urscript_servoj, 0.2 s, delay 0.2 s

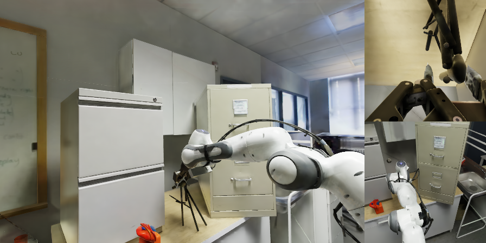R joints -8 40 8 -64 -3 136 -7, 872 -27 215, 53 5 -85, -8 100 1, 47. Camera 45 525 531, 82 -57 3, -57 -82 -2
servoj([-0.1313, 0.7015, 0.1333, -1.1245, -0.0438, 2.3652, -0.1146])
rq_move(111)

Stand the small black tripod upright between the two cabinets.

servoj([-0.1162, 0.6925, 0.1162, -1.1446, -0.0512, 2.3860, -0.0886])
rq_move(76)
